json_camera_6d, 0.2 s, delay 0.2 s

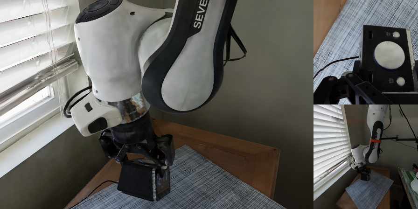R -26 136 596, 16 77 62, 95 5 -31, 74. Camera 513, 0 -88 -48
{"arm": {"position": [-0.026, 0.136, 0.596], "rotation": [0.266, -0.635, 0.725, 0.951, 0.048, -0.307], "gripper": 0.074}}

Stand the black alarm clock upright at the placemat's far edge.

{"arm": {"position": [-0.045, 0.138, 0.623], "rotation": [0.242, -0.862, 0.445, 0.927, 0.071, -0.368], "gripper": 0.033}}
